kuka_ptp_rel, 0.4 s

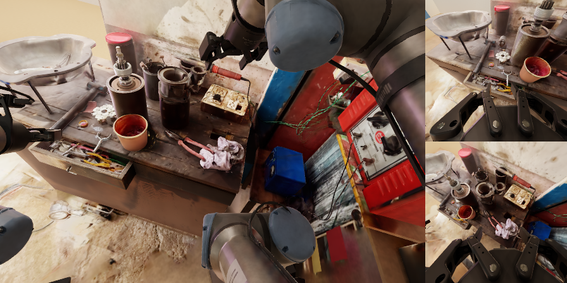R joints 77 -125 113 -105 -83 -12, 376 -225 412, 47 2 -88, 0 -100 -2, 87. L joints 58 -111 153 -176 -77 -14, 431 256 187, 69 -18 -70, -24 -97 1, 51. Camera -49 -31 666, 58 -29 -76, -28 -95 14

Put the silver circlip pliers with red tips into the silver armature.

L: PTP_REL {A1 -1.00, A2 6.35, A3 2.10, A4 -9.85, A5 0.38, A6 -0.02}
L: GRIP(44.6)
